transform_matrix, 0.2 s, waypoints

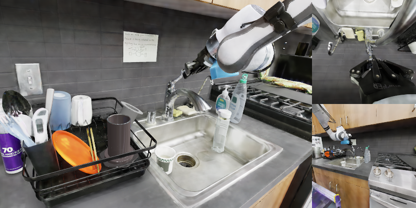R 658 43 244, 71 5 -70, -7 100 0, 0. Camera 99 575 405, 76 -53 -37, -54 -83 9
matrix: -0.698 -0.066 0.713 0.658 -0.046 0.998 0.048 0.043 -0.715 0.001 -0.699 0.244; gripper: 0.000

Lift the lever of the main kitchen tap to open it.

matrix: -0.710 -0.067 0.701 0.677 -0.044 0.998 0.052 0.042 -0.703 0.006 -0.711 0.256
